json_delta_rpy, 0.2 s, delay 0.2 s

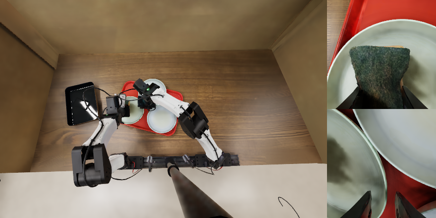R 323 145 45, -1 31 -95, 2 -95 -31, 23. L 318 263 53, 53 -1 -85, -2 -100 0, 37. Camera 31 28 896, 31 0 -95, -3 -100 0

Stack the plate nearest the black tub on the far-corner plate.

{"right": {"position": {"x": -0.3, "y": -0.4, "z": -0.6}, "rotation": {"roll": -0.4, "pitch": 0.0, "yaw": 0.0}, "grip": 0.20}, "left": {"position": {"x": -0.1, "y": -0.1, "z": -0.7}, "rotation": {"roll": -0.1, "pitch": -0.2, "yaw": 0.0}, "grip": 0.36}}
